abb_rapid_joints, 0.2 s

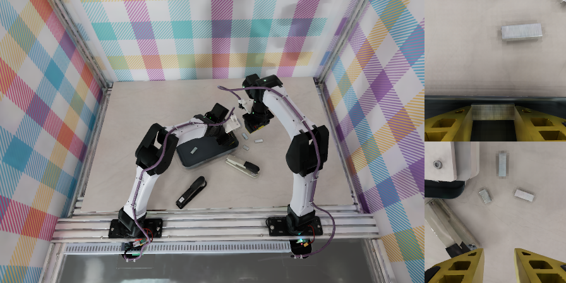R joints 21 114 110 -86 0 -8, 352 -168 153, -1 0 -100, 49 -87 0, 23. L joints -39 130 94 -24 14 22, 399 -70 15, 23 -49 -84, -91 -42 0, 33. Camera -164 2 951, 50 0 -87, -1 -100 -1
T_ROB_R: MoveAbsJ [21.4,114.4,110.2,-86.0,0.3,-7.6], vmax, fine, tool0;
T_ROB_R: g_MoveTo 22.6;
T_ROB_L: MoveAbsJ [-39.1,130.0,94.5,-23.6,13.8,22.4], vmax, fine, tool0;
T_ROB_L: g_MoveTo 33.1;

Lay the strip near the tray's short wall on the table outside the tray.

T_ROB_R: MoveAbsJ [21.4,114.4,110.1,-86.0,0.3,-7.6], vmax, fine, tool0;
T_ROB_R: g_MoveTo 23.1;
T_ROB_L: MoveAbsJ [-38.8,129.4,94.0,-24.3,14.4,22.9], vmax, fine, tool0;
T_ROB_L: g_MoveTo 26.4;
